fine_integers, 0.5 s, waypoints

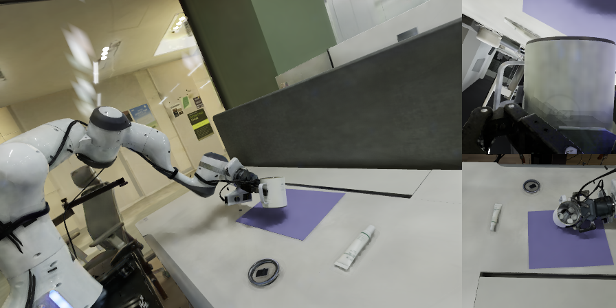R 627 -64 100, 5 -96 -28, 90 17 -41, 85. Camera 169 -671 429, 49 85 -19, 76 -53 -39
62666,-6357,9978,10734,17958,-12968,8467

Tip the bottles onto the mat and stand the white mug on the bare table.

56844,-998,9185,9411,21853,-15566,4434
